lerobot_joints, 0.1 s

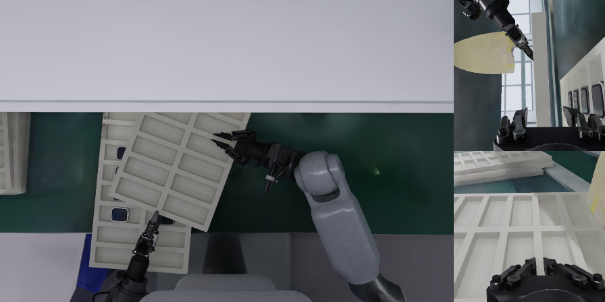R joints 110 -66 -165 111 -8 -29 -55, 375 27 103, 29 77 -58, 94 -35 0, 14. L joints 117 -60 -12 -95 79 11 -58, 175 176 89, 94 -34 0, 0 0 -100, 55. Camera 293 6 1058, 5 -1 -100, 0 -100 1
{"right_j1.pos": 110.0, "right_j2.pos": -66.5, "right_j3.pos": -165.5, "right_j4.pos": 111.0, "right_j5.pos": -8.4, "right_j6.pos": -28.8, "right_j7.pos": -54.7, "right_grip.pos": 15, "left_j1.pos": 117.2, "left_j2.pos": -60.5, "left_j3.pos": -12.4, "left_j4.pos": -94.6, "left_j5.pos": 78.5, "left_j6.pos": 10.9, "left_j7.pos": -57.9, "left_grip.pos": 62}

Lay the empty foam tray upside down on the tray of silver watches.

{"right_j1.pos": 110.0, "right_j2.pos": -66.5, "right_j3.pos": -165.5, "right_j4.pos": 111.0, "right_j5.pos": -8.4, "right_j6.pos": -28.8, "right_j7.pos": -54.7, "right_grip.pos": 0, "left_j1.pos": 115.9, "left_j2.pos": -60.8, "left_j3.pos": -12.0, "left_j4.pos": -95.5, "left_j5.pos": 78.7, "left_j6.pos": 11.0, "left_j7.pos": -56.3, "left_grip.pos": 57}
